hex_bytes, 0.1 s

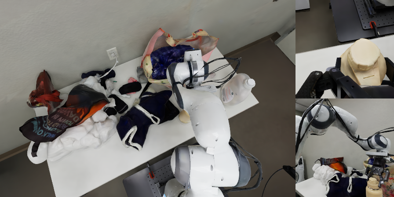R 269 857 230, 17 74 -65, -97 1 -24, 70. Camera 1081, 0 94 33, 100 0 0

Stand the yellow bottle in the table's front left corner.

82D8047D7800800800AA7
